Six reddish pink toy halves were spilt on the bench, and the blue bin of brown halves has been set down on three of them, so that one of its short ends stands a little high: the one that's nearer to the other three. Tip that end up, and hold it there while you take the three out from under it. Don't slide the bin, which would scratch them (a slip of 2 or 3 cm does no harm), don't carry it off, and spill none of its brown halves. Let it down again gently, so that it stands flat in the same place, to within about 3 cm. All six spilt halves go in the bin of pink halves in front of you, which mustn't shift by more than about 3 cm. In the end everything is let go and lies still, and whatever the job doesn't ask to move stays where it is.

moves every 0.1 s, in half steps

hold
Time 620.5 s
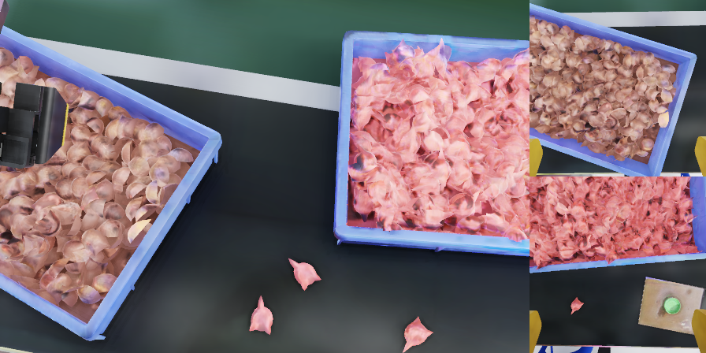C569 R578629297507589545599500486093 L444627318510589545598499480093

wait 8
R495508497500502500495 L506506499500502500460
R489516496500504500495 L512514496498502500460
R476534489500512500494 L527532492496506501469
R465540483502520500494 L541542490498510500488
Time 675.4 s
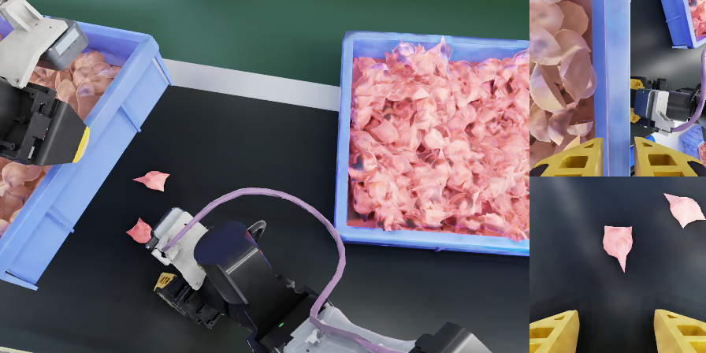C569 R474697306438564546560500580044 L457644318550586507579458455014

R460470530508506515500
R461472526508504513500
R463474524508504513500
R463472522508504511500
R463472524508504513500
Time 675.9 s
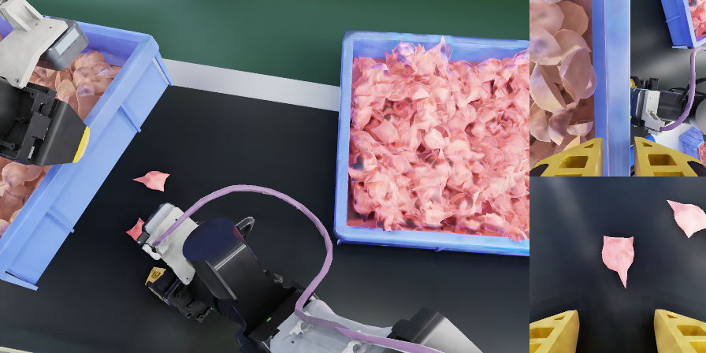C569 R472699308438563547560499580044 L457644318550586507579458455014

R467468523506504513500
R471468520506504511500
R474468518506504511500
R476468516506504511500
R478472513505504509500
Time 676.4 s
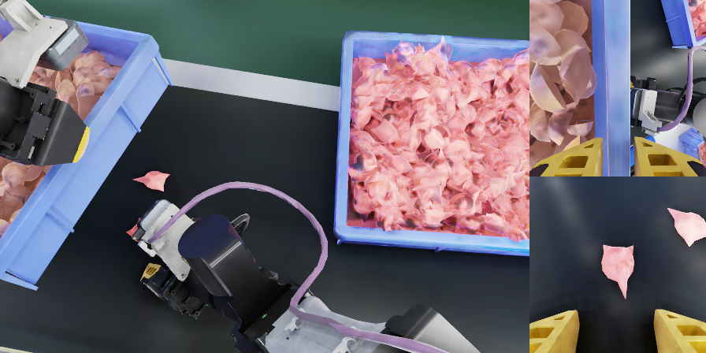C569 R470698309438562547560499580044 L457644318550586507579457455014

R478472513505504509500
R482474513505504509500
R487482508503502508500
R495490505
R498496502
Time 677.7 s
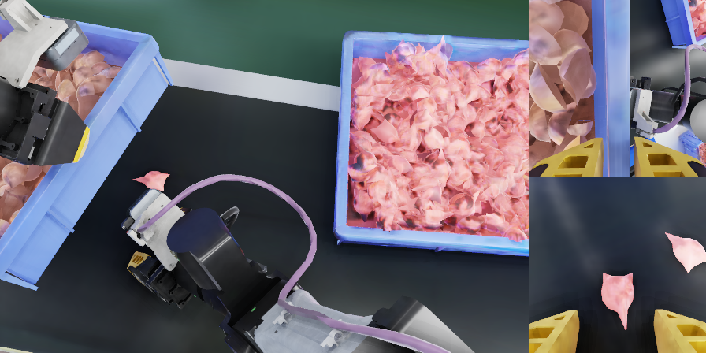C569 R466697313436559550562501579044 L457644318550586507579457455014

R482518513
R487512508
R489508506
R489508506
R487512506
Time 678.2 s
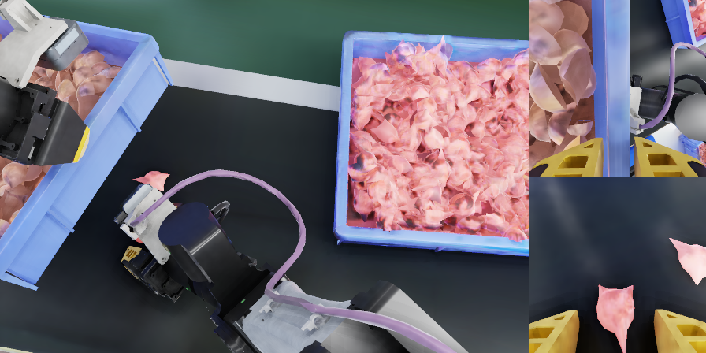C569 R463699315436558550561500579044 L457644318550586507579457455014

R489514506
R490516503500500498495
R494520501497500496495
R498518498497500496494
R501518494495500497494
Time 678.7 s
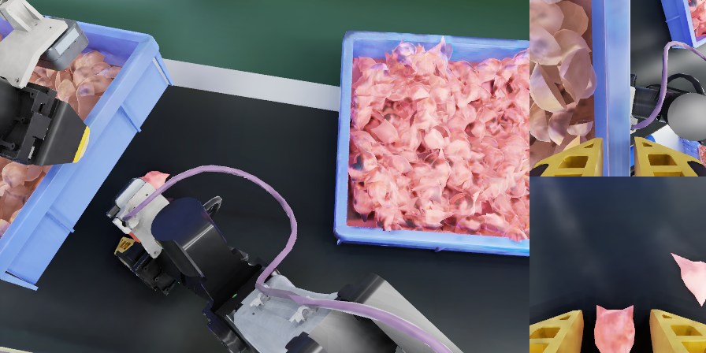C569 R461699317435556551561500579037 L457644318550586507579457455014

R505520491495500495494
R505520491495500495494
R505520491495500495494
R505520491495500495494
R504518489495500495494
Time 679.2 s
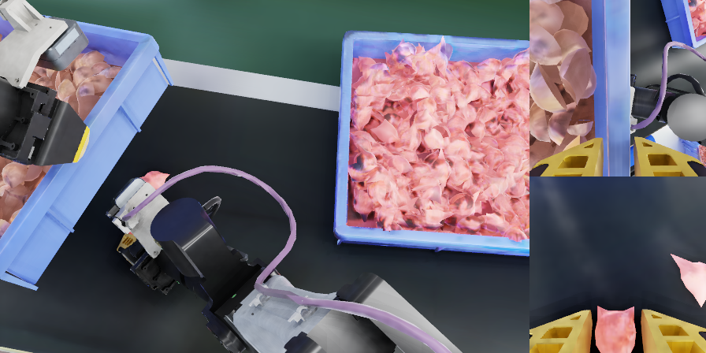C569 R461699317435556551562500579026 L457644318550586507579457455014

R507518491495500495494
R507518491495500495494
R507518491495500495494
R507518493495500495495
R507518493495500495507
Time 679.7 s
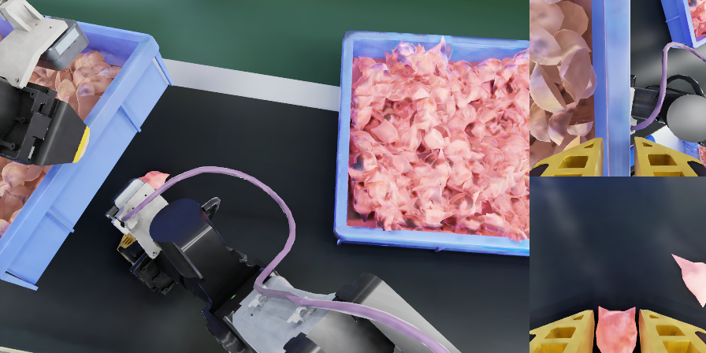C569 R461699317435556551562500579024 L457644318551586507579457455014

R507516493495500495500
R507516493495500497500
R507516493495500497500
R507516493495500497500
R507516493495500497500
R507516493495500497500
R507516493495500497500
R507516493495500497500
R514512488495500497500
R520506483495500497500
R553486474495500495500
R586466463493502493500
R614446475490506489500
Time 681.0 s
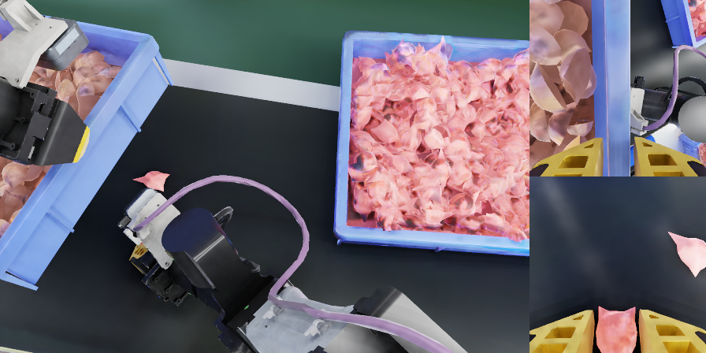C569 R468699313438560550563500578024 L457644318551586507579457455014

R621426498488510490500
R606414521491510491500
R586410524495506493500
R570416520495502493500
R562412525495502495500
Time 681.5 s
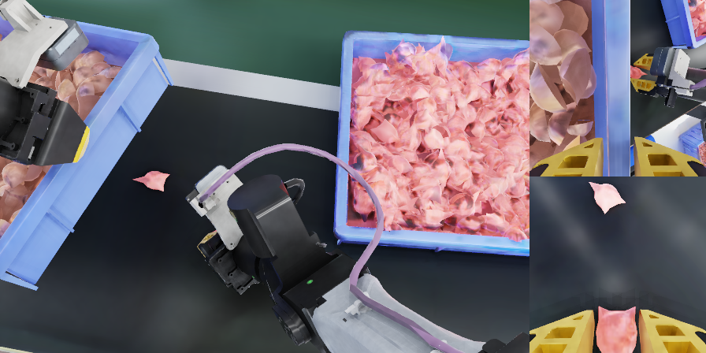C569 R489693315451573547572502570024 L457644318551586507579457455014

R562400533499504496500
R562396533501504496500
R563396533501504496500
R565398531499504496500
R565402529499504496500
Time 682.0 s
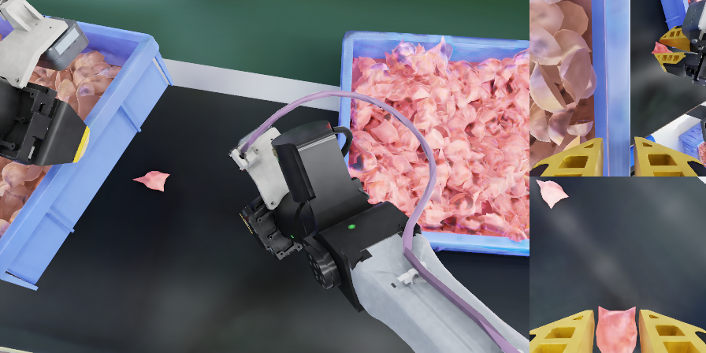C569 R503684321462581544578502563024 L457644318551586507579457455014

R569402528502502498500
R571404526504500497500
R569406526506500499500
R569412526510496503500
R569418528513492504500
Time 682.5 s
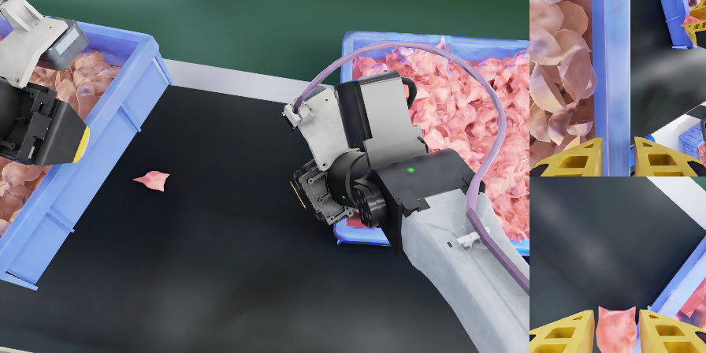C569 R519677327470586541582502557024 L457644318551586507579457455014

R573428530513490506500
R572432534515488508500
R570442536517488508500
R568454537515486508500
R566466537515486506500
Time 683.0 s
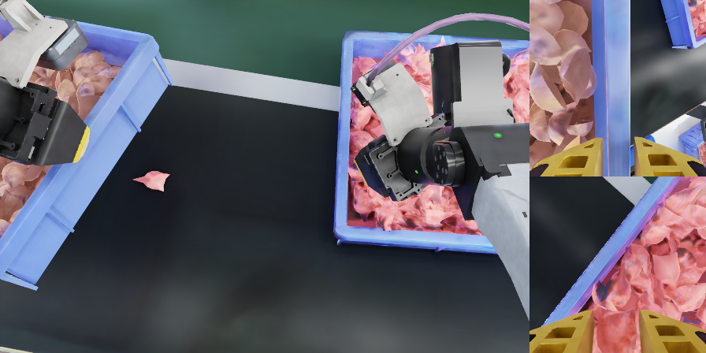C569 R536674332470586541583503556024 L457644318551586507579457455014

R566470539515486506500
R564480537517486506500
R560488538517486506500
R547500533517488506500
R533504534519488505500
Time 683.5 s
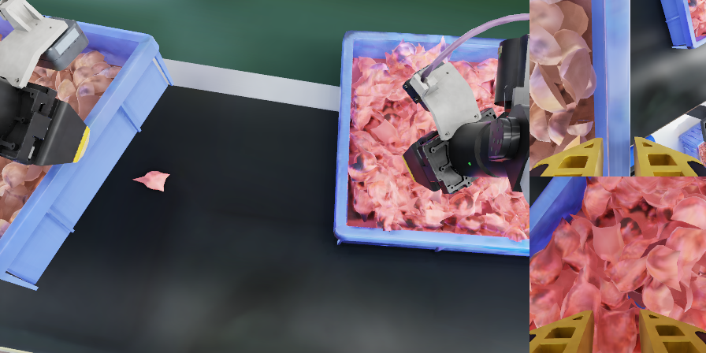C569 R549680335468587538582506557024 L457644318551586507579457455014

R519492532523488505500
R517492532522490501500
R517492532522494499515
R514492528520496499515
R514488524518496499509
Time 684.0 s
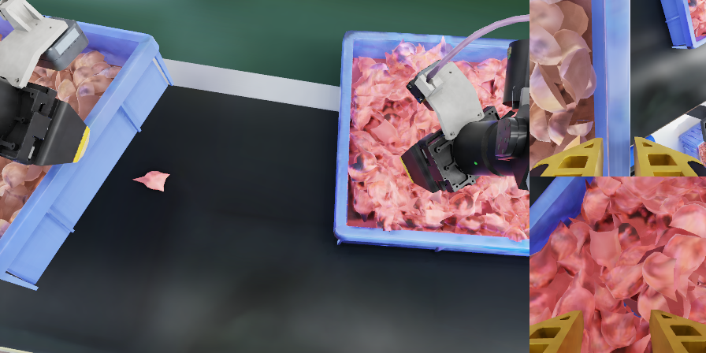C569 R550681337464585539580506560038 L457644318551586507579457455014

R515490522518498497500
R514490516514498498500
R514490514514498498500
R510480511512498498500
R501472506508498499500
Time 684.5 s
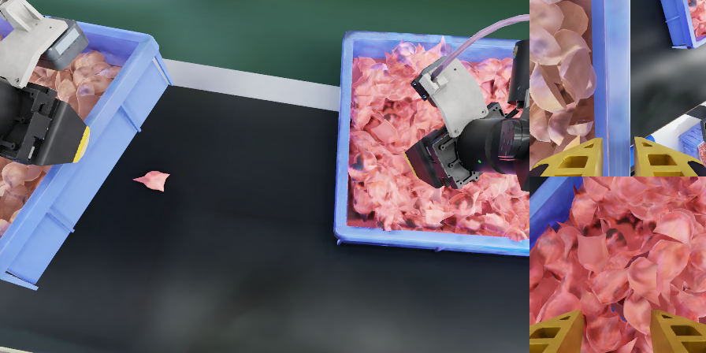C569 R551681339465583542580503560038 L457644318551586507579457455014

R482450503508496501500
R467430499508494501500
R447418496511490504507
R424406493513484508507
R412408493518482510500
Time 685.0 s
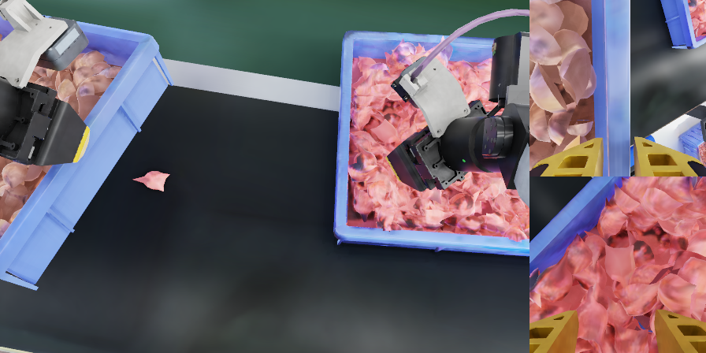C569 R544679337462584539576504565045 L457644318551586507579457455014

R408412491520482513500
R404420492521480517500
R400430490521480521500
R397440489522478523500
R397446489522478525500
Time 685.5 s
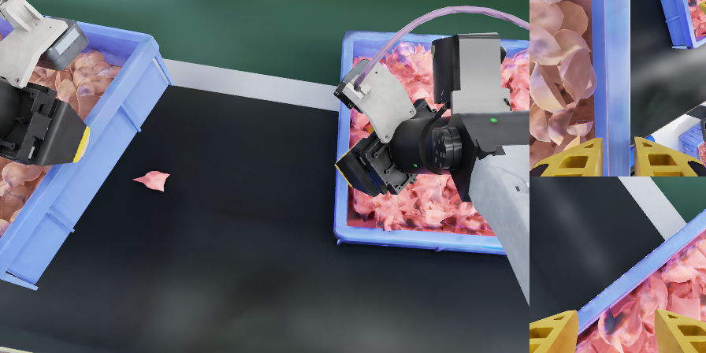C569 R527676334453580536566505575045 L457644318551586507579457455014

R398448493524476525500
R398448495526476526500
R398456497526476526500
R398464497524474527500
R401474498524474527500
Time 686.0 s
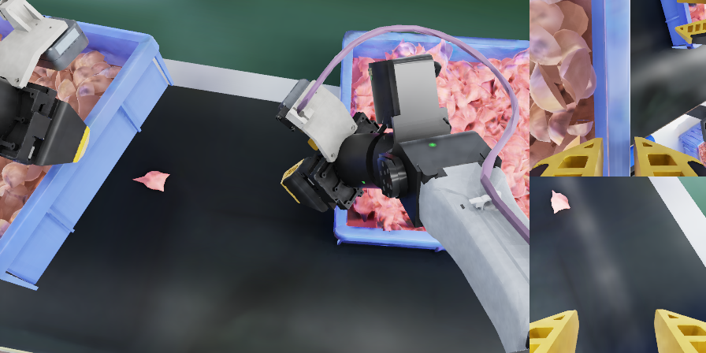C569 R510677331441574534553504584045 L457644318551586507579457455014

R405488500522476527500
R409506497518476526500
R409516497516476526500
R409512499516478526500
R407508500518480526500
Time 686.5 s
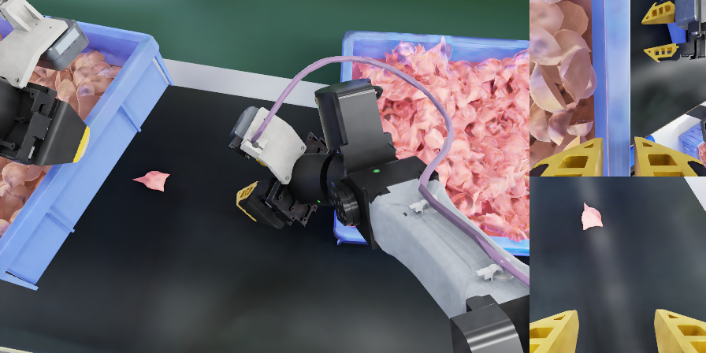C569 R495687328431567528541504591045 L457644318551586507579457455014

R407504501517484522500
R410502503515488520500
R432488508513492518500
R441486511511496517500
R448486516510498515500
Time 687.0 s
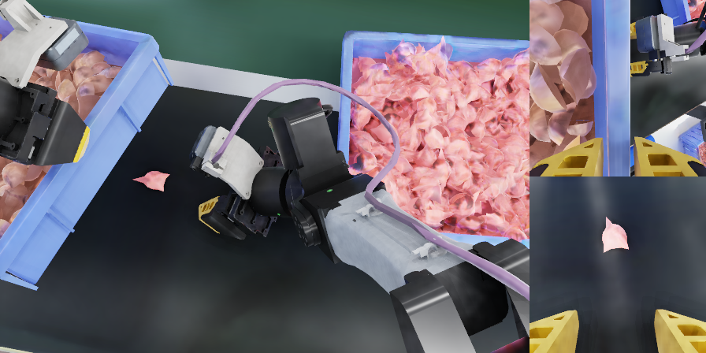C569 R483693327426563526535503594045 L457644318551586507579457455014

R445488514510500513500
R451484513510500511500
R457474521510500511500
R461470526512502510500
R462468530512502510500
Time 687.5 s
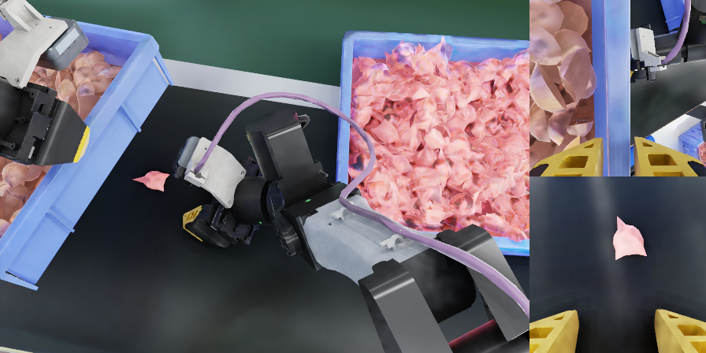C569 R478699326426563524534504594045 L457644318551586507579457455014

R460464530512502510500
R460462528512502510500
R462466528512502510500
R463468526509500509500
R469468525509500509500
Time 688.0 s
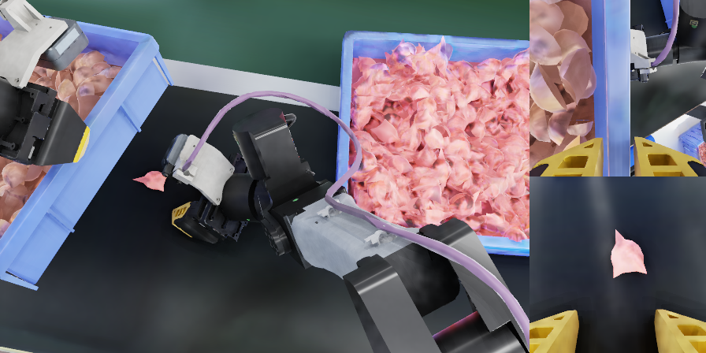C569 R474699328425562525534503594045 L457644318551586507579457455014

R475468520507500509500
R480468517507502507500
R480468517507502507500
R480468517507502507500
R480468517507500507500
R482468515507500507500
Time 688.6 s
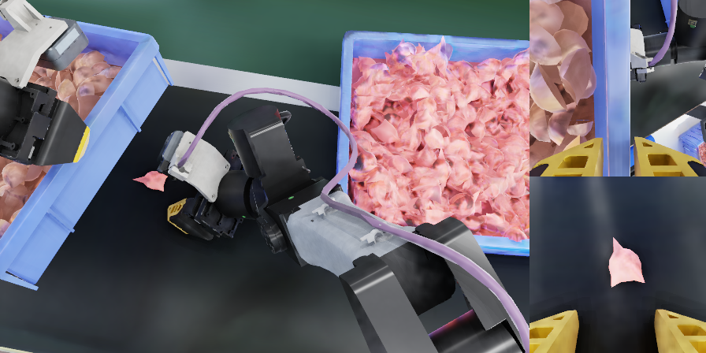C569 R473698329425561526535502594045 L457644318551586507579457455014

R486474512507500507500
R493482507505500505500
R495488505
R496490503
R498492500
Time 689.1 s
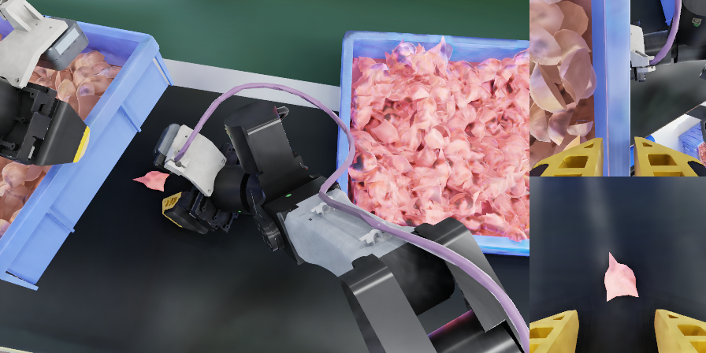C569 R472696330424559528535501594045 L457644318551586507579457455014

R498494500
R498494500
R498494500
R500494498
R500496498
R500496498
R500496498
R500496498
R500496498
R500496498
R500496498
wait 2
R492502501
R486506504
R477514509
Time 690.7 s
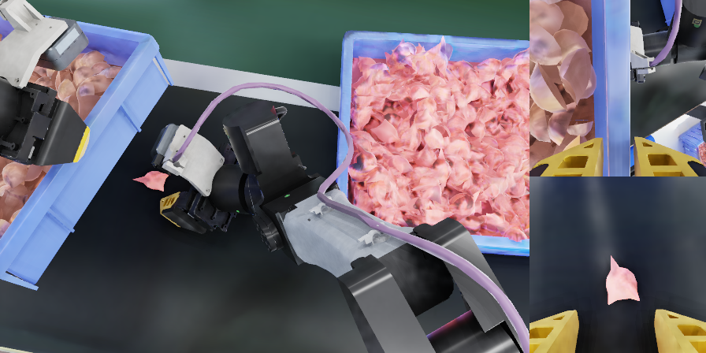C569 R471695330423558528534501594045 L458644318551586507579457455014

R471522512
R474532514
R485544508493504497500
R493546507493504495500
R493542509493504495500
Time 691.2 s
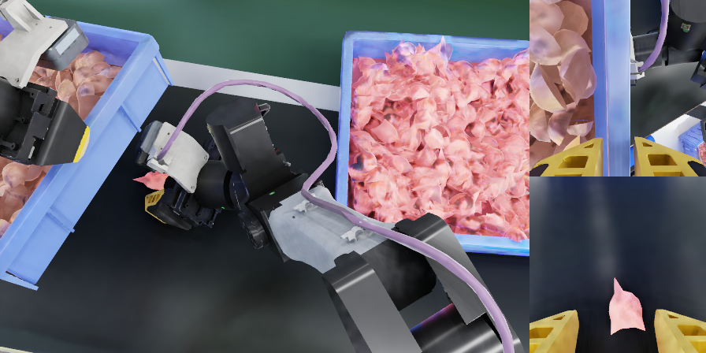C569 R466695331422556527533500595045 L458644318551586507579457455014

R490540514495504495500
R490542512495506495500
R495544507495506495500
R497544507495506495495
R497544510495506495495
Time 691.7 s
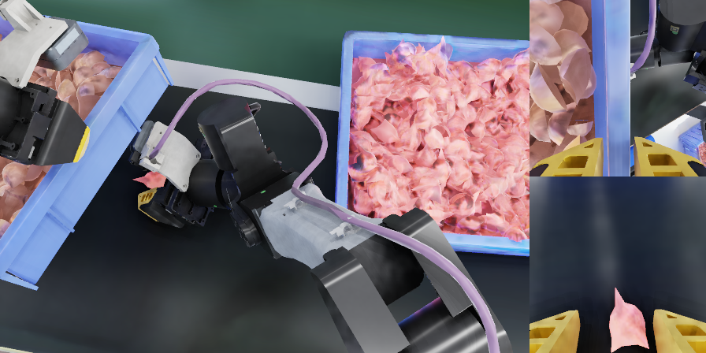C569 R463696332421556526532500595042 L458644318551586507579457455014

R500540512495506493494
R501538510495506493494
R505536507495506493494
R507538505495508493494
R507540503495508493494
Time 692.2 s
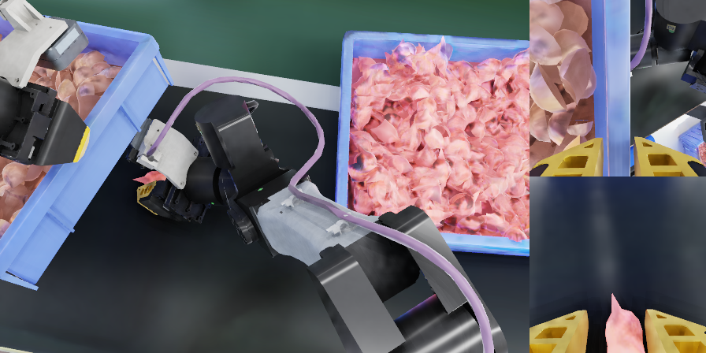C569 R463697333421555527532500595031 L458644318551586507579457455014

R507540503495506493494
R507536503495506493494
R506526501495504495494
R506518499495502497494
R506518497495502497494
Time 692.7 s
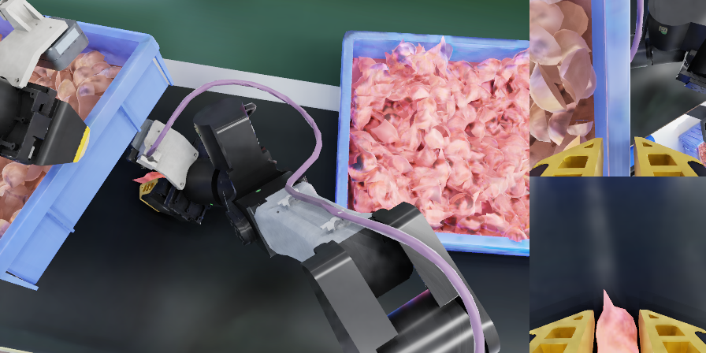C569 R463699334422556528534500594024 L458644318551586507579457455014

R505518495495502497495
R507516495495502497495
R507516495495500495507
R507516493495500495500
R507516493495500497500
